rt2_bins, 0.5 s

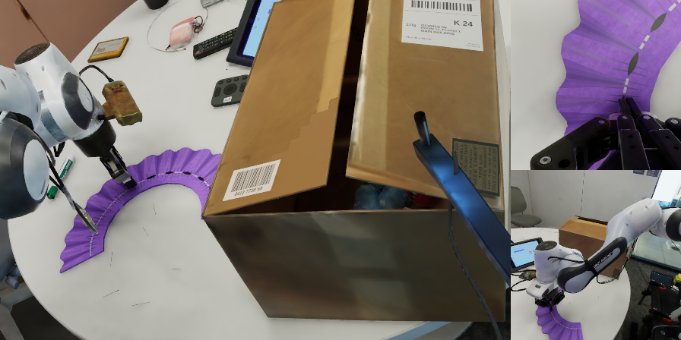R 672 320 20, -1 0 -100, -71 -71 1, 4. Camera -4 -561 871, 56 48 -67, 31 -88 -36

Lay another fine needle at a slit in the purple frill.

0 126 127 146 128 127 128 178
